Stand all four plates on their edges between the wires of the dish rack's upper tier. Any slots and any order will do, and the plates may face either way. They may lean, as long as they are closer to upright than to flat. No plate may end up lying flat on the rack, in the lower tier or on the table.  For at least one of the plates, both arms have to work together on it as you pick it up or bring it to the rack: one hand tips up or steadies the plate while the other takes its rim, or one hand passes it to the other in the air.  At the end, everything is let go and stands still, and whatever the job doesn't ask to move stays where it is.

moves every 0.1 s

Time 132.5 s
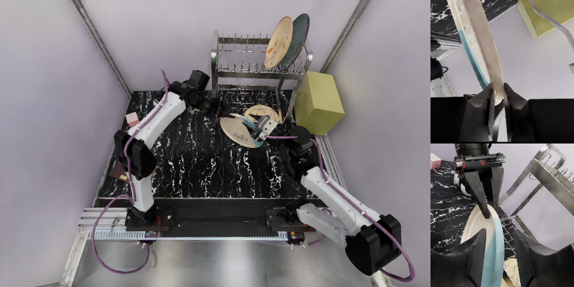C559 R528635357425491566560447561036 L517645368573568509529458586012

R500509504
R500510504
R500508503
R501508504
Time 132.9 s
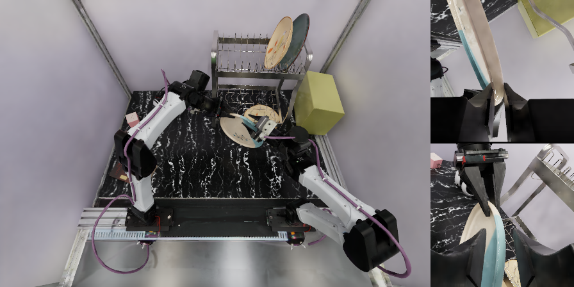C559 R528637358424491565559447561036 L517645368573568509529458586012

R501507504
R502506503499500499464
R501506502499500499464
R501505501499500499477
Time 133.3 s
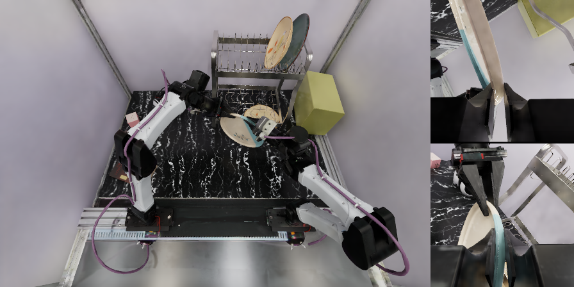C559 R528637359424490565559446560012 L518645368573568509528458586012

R500506500498499499489
R500506500498499499489
R500506500498499499489
R500506500
R500506499
R500506499
